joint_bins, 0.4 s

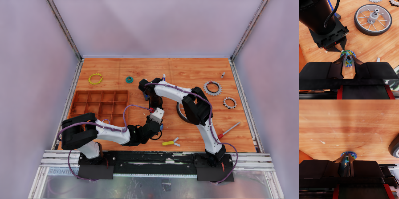R joints 47 127 100 -66 -1 45, 242 -4 30, -6 -3 -100, 4 -100 3, 11. L joints -74 89 33 23 -39 -22, 191 -14 65, 78 -45 -44, -50 -87 -1, 21. Camera -181 8 936, 51 3 -86, 2 -100 -2

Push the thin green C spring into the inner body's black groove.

129 128 128 127 128 129 0 128 128 128 128 128 128 0
